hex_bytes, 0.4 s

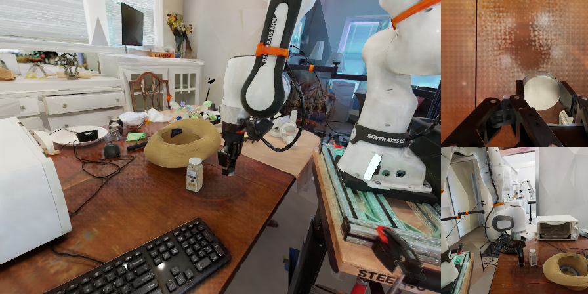R 56 352 614, -1 100 1, -47 1 -88, 44. Camera 421, 3 41 91, 100 -8 0

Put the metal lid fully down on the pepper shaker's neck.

61C9575CE7FF811767F48
